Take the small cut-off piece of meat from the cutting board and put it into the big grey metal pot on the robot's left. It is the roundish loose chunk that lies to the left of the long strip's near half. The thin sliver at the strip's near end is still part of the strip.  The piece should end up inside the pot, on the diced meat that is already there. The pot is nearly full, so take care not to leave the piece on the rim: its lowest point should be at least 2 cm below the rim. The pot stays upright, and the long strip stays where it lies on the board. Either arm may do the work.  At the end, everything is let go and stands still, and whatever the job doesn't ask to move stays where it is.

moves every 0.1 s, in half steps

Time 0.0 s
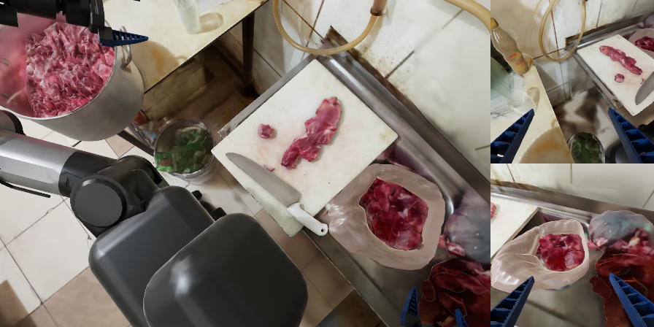C579 R620664204539558571589498454101e546659130 L450633363580557519523499403101e387612290

L514508491501502502481
L529518481500504503481
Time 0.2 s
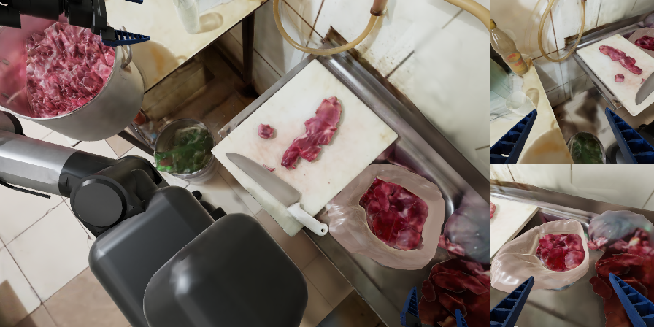C579 R620664204539558571589498454101e546659130 L452634362580557518522500403088e387612289

L551534465498508507490
L568548454501512510500e497486484
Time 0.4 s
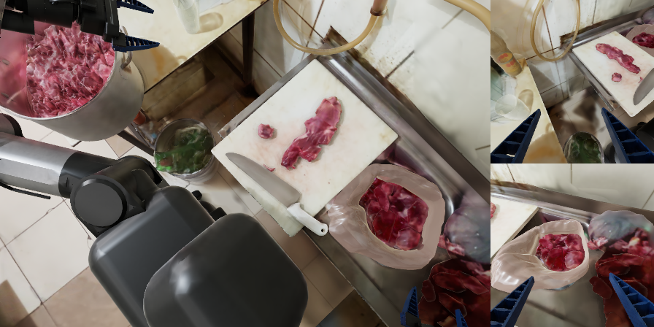C579 R620664204539558571589498454101e546659130 L459638358579559516519501402083e387612288

L583558441502518514500e501480492
L590566433500520518500
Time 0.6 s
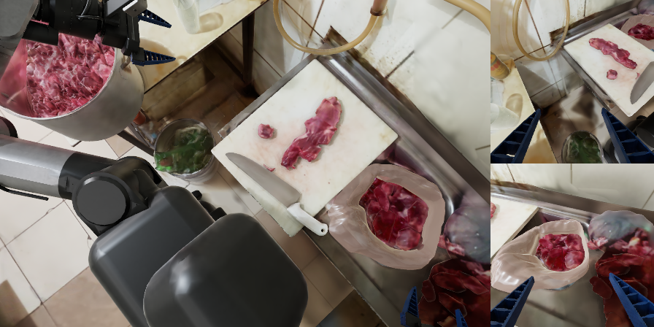C579 R620664204539558571589498454101e546659130 L468644352577563512513502401083e387610288

L594568432500524521500
L593570433500528521500
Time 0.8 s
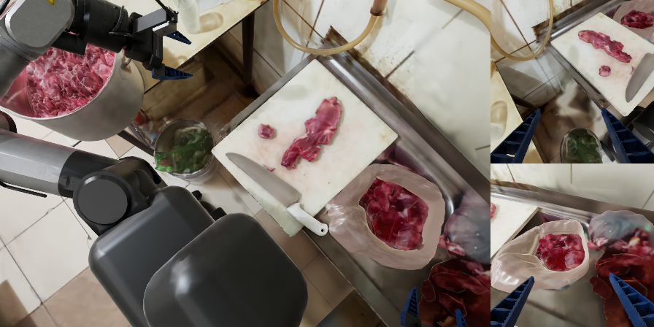C579 R620664204539558571589498454101e546659130 L477651346572569505504503400083e389608291

L592570436500528521500
L592572436500528521500
